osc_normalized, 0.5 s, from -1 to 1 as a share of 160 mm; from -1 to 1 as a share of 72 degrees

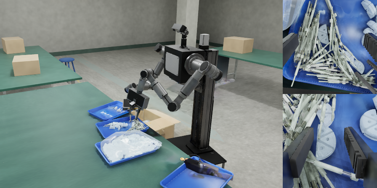R 418 48 29, 26 73 -63, 94 -33 1, 30. L 457 172 128, 22 -10 -97, 41 -89 19, 64. Camera 942 1677 864, -32 -88 -34, -94 34 0

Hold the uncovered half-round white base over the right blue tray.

[0.012, 0.030, -0.024, 0.000, 0.000, 0.000, 0.34, 0.000, 0.000, 0.000, 0.000, 0.000, 0.000, -0.40]
